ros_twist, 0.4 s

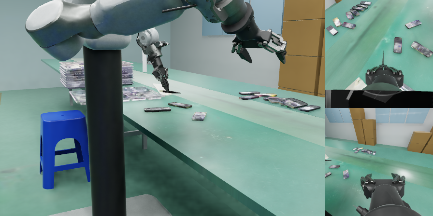R 297 -463 240, 77 29 -57, 37 -93 2, 89. L 384 299 48, 22 -38 -90, -87 -49 0, 7. Camera -288 -1091 300, 41 89 -22, 91 -42 0

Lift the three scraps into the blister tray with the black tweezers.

right_twist: {linear: {x: 0.000, y: 0.000, z: 0.000}, angular: {x: 0.00, y: 0.00, z: 0.00}}
right_gripper: {position: 0.089}
left_twist: {linear: {x: 0.055, y: -0.138, z: -0.016}, angular: {x: 0.00, y: 0.02, z: -0.51}}
left_gripper: {position: 0.006}
